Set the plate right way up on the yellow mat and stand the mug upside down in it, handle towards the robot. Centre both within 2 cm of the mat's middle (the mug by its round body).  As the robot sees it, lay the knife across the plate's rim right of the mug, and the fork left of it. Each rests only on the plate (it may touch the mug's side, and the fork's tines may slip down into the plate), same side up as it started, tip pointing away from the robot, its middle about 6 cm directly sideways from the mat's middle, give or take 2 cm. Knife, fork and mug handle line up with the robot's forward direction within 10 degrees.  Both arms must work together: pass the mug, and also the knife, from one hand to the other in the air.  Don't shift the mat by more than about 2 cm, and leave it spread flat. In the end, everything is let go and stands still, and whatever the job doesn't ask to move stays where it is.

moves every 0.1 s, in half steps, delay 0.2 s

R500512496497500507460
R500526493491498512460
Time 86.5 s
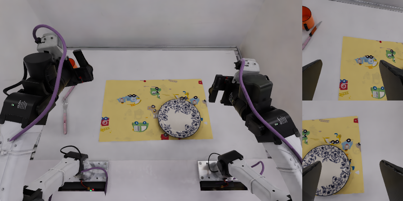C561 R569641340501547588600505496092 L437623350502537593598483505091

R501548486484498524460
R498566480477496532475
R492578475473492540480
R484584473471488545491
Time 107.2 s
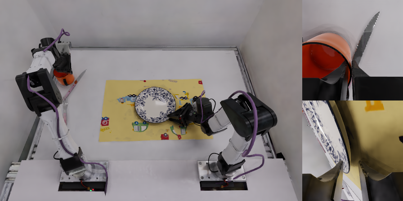C561 R528711342433556548541583462023 L390697406503586550600499497006

R483424487507494515536 L515376502511500463495
R454414502508494521527 L537404492508500458495
R439408511507496526500 L558436484504500456495
R426404521506498529500 L581460479499500456495
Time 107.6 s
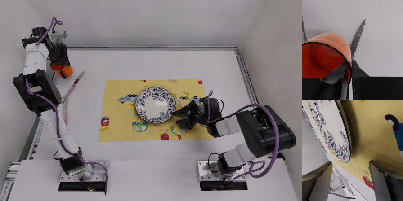C561 R531704340433555550540584463059 L392680409513581557599488495006

R422396537510502532500 L595458483501502455495
R418390547512506532500 L598450485507502456495
R418388549515508533500 L604434491512502458495
R433402545516506530500 L580422497516502469495
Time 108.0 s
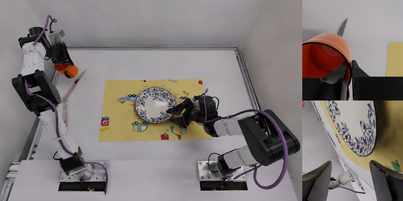C561 R521697340428550548534586461059 L401682407528580553595468497006

R433404547519508531500 L576402506525500471495
R427406549517508532500 L573396510528500469495
R413400550518506534500 L585400502526500466495
R425402545519506531500 L569408503522500471495
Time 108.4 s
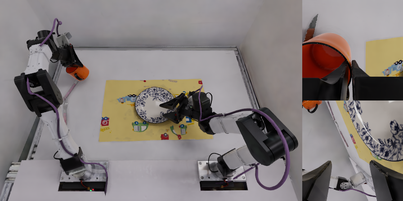C561 R513691344426544550526589462059 L412681406539575554589455497006

R427398546520506533500 L574410500523502468495
R425398545518508534500 L580410497523502465495
R414394547519506535500 L586410488523502461495
R408388546520506537500 L595400480525502457495
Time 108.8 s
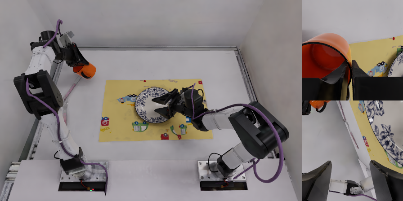C561 R504685349424537553519591464059 L421679405548567557583444497006

R412384544519506540500 L602392479528504453495
R425390538518506538500 L591392480530504456495
R433396533517506536500 L586390476531504454495
R439400530516506535500 L582392469531504454495
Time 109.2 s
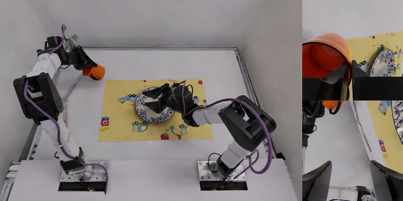C561 R492678355422528556510594467059 L434676400558557559571430498006

R443404525516504530500 L575398466527504456495
R448404522516502530500 L579396460529506455495
R452406517516502530500 L579392457531506454495
R458414516515502528500 L569396456529506459495
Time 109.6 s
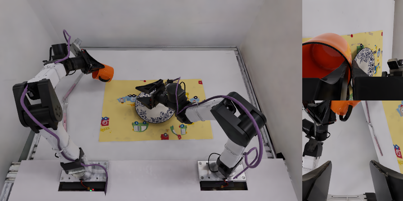C561 R485674358422522558504595468059 L444672395566543562557418496006

R462420511514500527500 L570396453529506459495
R467422508513500525500 L563394457530506461495
R473422505513500522500 L553404464529506466495
R478424502513500522500 L546408468526506470495
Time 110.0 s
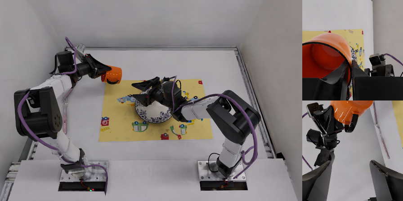C561 R481672361422519559500595469059 L454668387571528564542409493006

R478426499512498521500 L537412473527504475495
R481430500512498521500 L533418473526502477495
R483430499512498521500 L526424477524502481495
R483432499512498521500 L522426482523502484495
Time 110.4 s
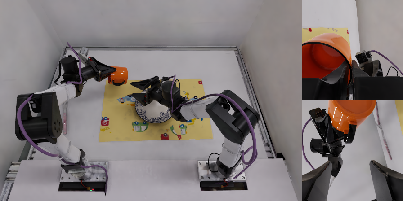C561 R481671361422518560499595470059 L460664383575517564530405490006

R483432499512498521500 L517430485522500487495
R485436498511498519500 L516434484521500488495
R490450499509498515500 L516438481521500488495
R497468499505498509500 L512440486520498490495
